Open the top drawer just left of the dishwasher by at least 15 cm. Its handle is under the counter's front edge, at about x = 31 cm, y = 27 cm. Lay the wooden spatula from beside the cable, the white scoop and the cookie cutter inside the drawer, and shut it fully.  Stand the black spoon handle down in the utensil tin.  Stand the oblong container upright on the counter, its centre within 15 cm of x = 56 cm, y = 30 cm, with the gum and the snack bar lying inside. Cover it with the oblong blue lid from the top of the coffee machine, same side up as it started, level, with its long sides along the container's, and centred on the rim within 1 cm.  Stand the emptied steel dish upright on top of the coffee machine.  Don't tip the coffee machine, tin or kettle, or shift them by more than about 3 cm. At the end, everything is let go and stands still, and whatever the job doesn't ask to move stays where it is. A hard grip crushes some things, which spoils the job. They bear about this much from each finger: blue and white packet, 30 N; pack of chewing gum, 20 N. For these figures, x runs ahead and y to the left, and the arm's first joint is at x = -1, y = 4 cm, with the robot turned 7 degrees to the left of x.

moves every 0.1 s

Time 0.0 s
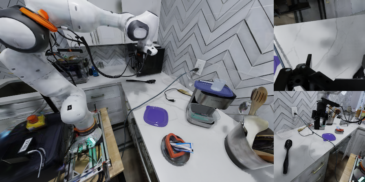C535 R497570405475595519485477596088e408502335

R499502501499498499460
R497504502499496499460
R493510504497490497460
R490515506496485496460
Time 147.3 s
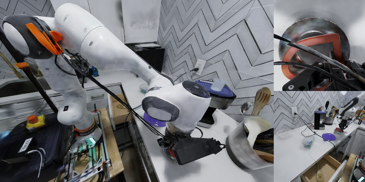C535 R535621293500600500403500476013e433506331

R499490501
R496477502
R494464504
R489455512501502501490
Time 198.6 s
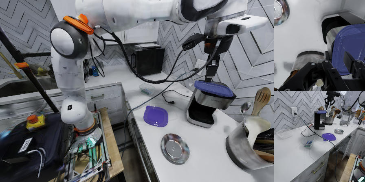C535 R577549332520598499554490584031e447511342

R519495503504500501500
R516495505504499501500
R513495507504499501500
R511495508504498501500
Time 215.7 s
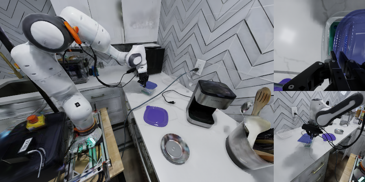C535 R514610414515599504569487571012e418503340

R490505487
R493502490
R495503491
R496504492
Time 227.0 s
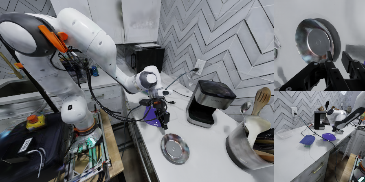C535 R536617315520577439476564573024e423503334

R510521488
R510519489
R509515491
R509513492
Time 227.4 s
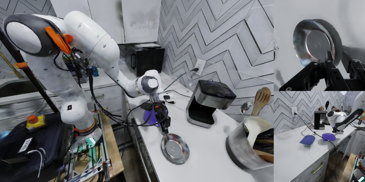C535 R537621312520577439476564573024e426504335

R509512493
R509511493
R509511492
R509511493
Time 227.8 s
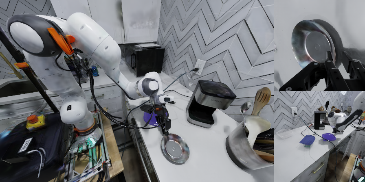C535 R537623310520577440476564573024e428504335

R509510493
R509508495
R508506496
R508504497
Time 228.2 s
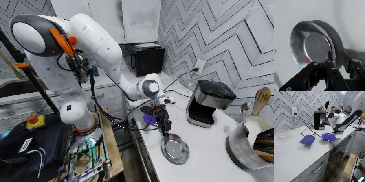C535 R537625309520577440476564573024e429504336

R508504498
R508503498
R508503498
R508503498
R507502498
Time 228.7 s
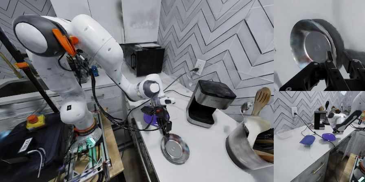C535 R538625309520577439476564573024e430505336

R505501499
R502500499
hold
hold
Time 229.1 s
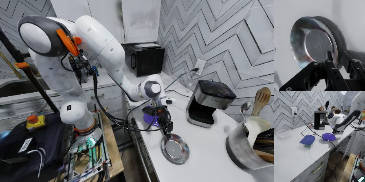C535 R540626308520577439476564573024e432505337

hold
R498499501500500500476
R498499501500500500476
R498499501500500500480
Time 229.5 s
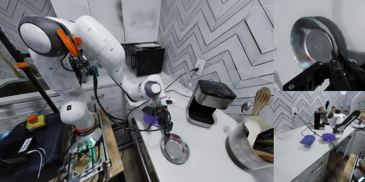C535 R540626308520576439476564573007e432505337

R498499501500500500489
R498499501
R498500501
R498500501
R498500501
R498500501
R498500501
R498500501
R498500501
R498500501
R498500501
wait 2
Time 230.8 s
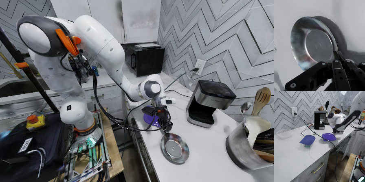C535 R539625308520577439476564573003e431505337

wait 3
R500496500
R500492500
R500480500
R500468500
R501453505500497500497
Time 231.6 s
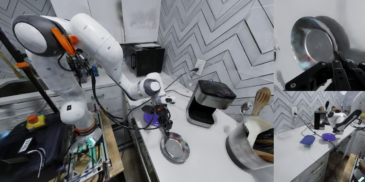C535 R539621309521576438477565572003e428504335

R502443510501494501497
R504434518501490501497
R504429524501488502497
R505427529500486502497
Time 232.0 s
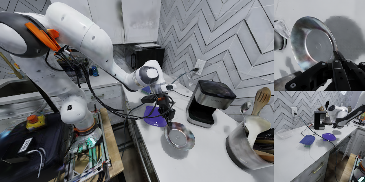C535 R541603314528575440471566570003e417503331

R505427532500484502497
R506427534500483502497
R507428534500483502497
R512432533500482502497
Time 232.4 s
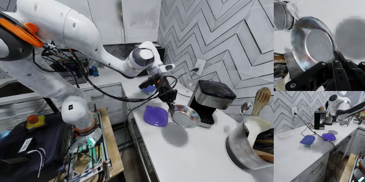C535 R542585323537574444462567564003e407503326

R518435533500481503497
R530442532499478503497
R540447532499477503497
R551454532499476502497
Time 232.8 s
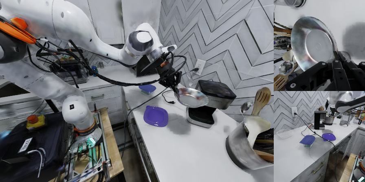C535 R549564333549574453449568553003e404503324

R560459533499475502497
R563470529499479502497
R564478526499483502497
R556485521499488501497
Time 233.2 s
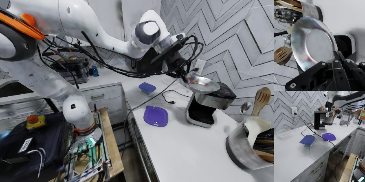C535 R562555341557574464439567542003e411503327

R557492520499492501497
R559496519499494501497
R553498516499496500497
R556499516499497500497
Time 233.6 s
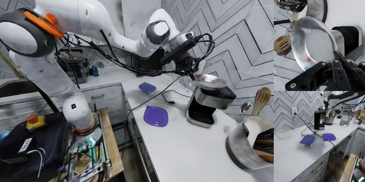C535 R573555345558574466437567539003e420503333

R556500516
R551499514
R548500513
R544502511
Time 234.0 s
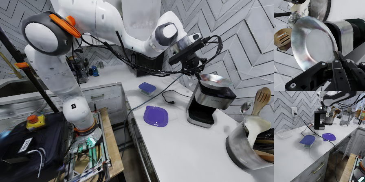C535 R582556348557575466436567539003e429504339

R539502509
R533504507
R527505504
R522505503
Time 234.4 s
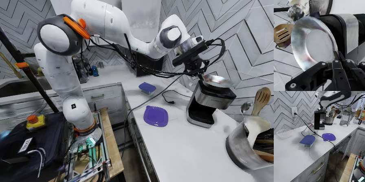C535 R588559351557574466436567538003e435506343

R519505501
R517505500
R516505500
R515505500
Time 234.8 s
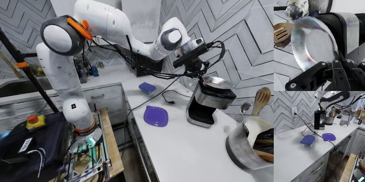C535 R589561351557574466436567538003e436507344

R514505500
R513503500
R512502500
R512501499
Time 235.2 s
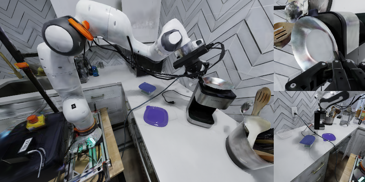C535 R589562351557574465436567537003e436507344

R511500499
R511500499
R511500500
R510501500
R508500500
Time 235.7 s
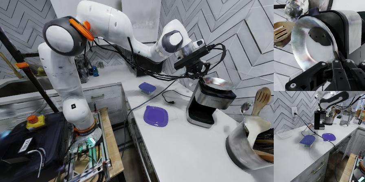C535 R591563351558574467436567538003e437507344

R506499500
R504499501
R502499501
hold
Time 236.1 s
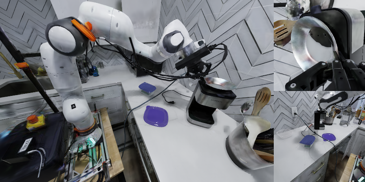C535 R592563351559574467436567537003e438508345

hold
hold
hold
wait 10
R499499499500500500521
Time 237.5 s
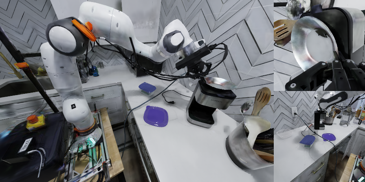C535 R593563351559574467436568537004e438508345

R499499499500500500521
R499500499500500500519
R499500500500500500509
hold
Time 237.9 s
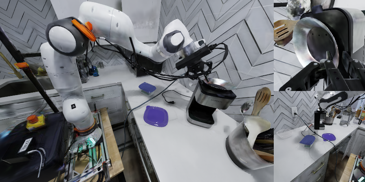C535 R593562351559574467436568537024e438508345

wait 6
R496498501
R494495502
R488488506
R482481510
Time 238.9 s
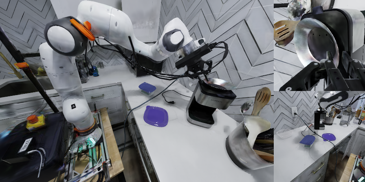C535 R591561351559574467436567538024e437507344

R471476512
R462473512
R454477509
R449482506
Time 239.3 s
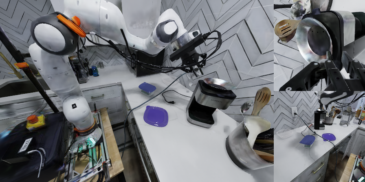C535 R582553355558574467435567536024e430505341

R450487504
R463494502
R468497501
R472499501
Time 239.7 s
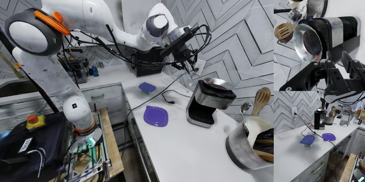C535 R571549355558575468435567537024e421503335

R475500502
R477499502
R480499502
R483499502
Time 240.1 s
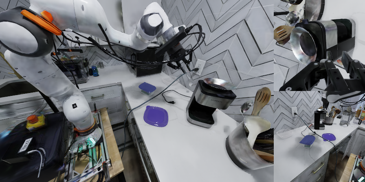C535 R565548356558575468435566537024e416503331

R488500501
R490500502
R491500502
R490499502
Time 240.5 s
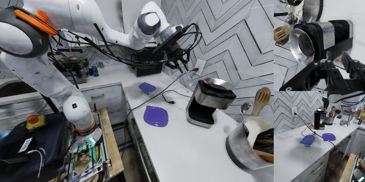C535 R562548356558575468435566537024e414503330

R489499502
R491499502
R494500501
R497500501
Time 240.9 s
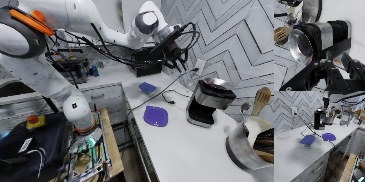C535 R560547356558575468435566537024e412503329

R498501501
hold
hold
R499501502
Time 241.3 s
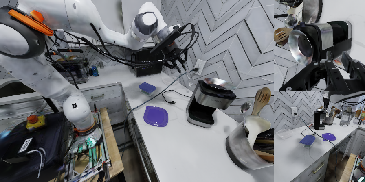C535 R560548356558574467436567537024e412503328

hold
hold
hold
hold
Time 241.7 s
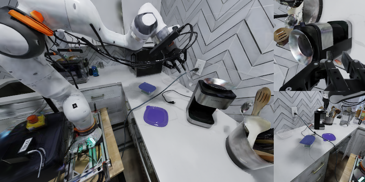C535 R560548356559574467436568537024e412503328

hold
hold
hold
hold
